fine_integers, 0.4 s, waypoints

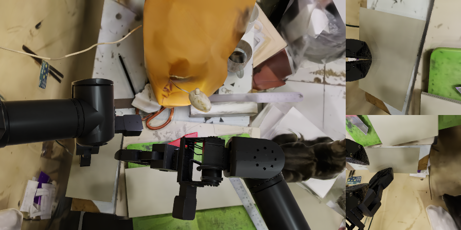R 333 71 119, 3 82 -57, 2 57 82, 35. L 326 196 15, -36 23 -91, -92 -25 30, 0. Camera 245 -57 1001, 23 1 -97, 6 -100 0
33323,7139,11925,469,27712,14399,3525,32582,19606,1485,23583,-18941,-6713,0

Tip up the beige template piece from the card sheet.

33333,7139,11935,455,27713,14400,3469,32479,20959,1507,23599,-18977,-6813,0
